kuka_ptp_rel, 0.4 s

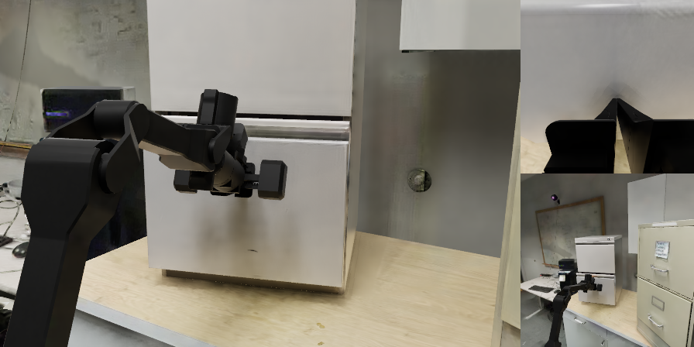R joints 14 118 99 -6 -2 -1, 593 154 225, 87 25 -44, 27 -96 0, 0. Camera -174 -348 462, 83 50 -23, 52 -86 0

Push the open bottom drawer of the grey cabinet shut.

PTP_REL {A1 0.26, A2 7.70, A3 10.93, A4 -2.73, A5 0.12, A6 0.16}
